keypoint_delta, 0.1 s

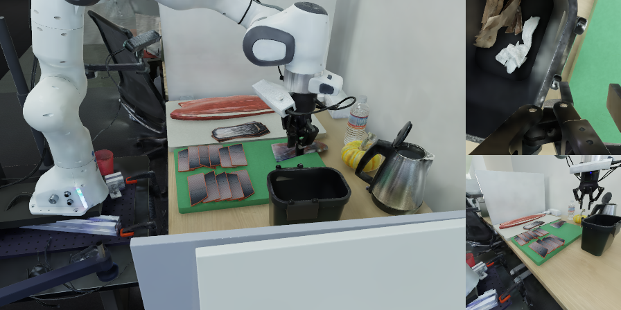R 162 532 794, 0 100 -1, -41 0 91, 35. Camera 741, 0 57 82, 100 0 0

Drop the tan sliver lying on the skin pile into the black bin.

R492507530505501510499500495
